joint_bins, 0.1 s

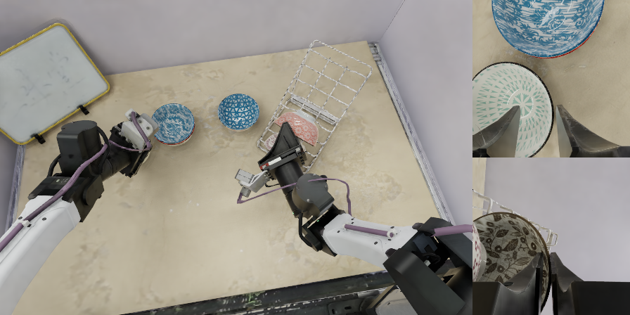R joints 29 100 31 65 17 -107, 422 -164 162, 98 20 -8, 1 31 95, 6. L joints -11 100 66 -7 16 34, 451 188 103, 64 -41 -64, -69 -68 -26, 32. Camera 143 -16 738, 36 -4 -93, -15 -99 -1

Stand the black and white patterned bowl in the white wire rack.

128 128 128 128 128 128 0 128 128 128 128 128 128 93
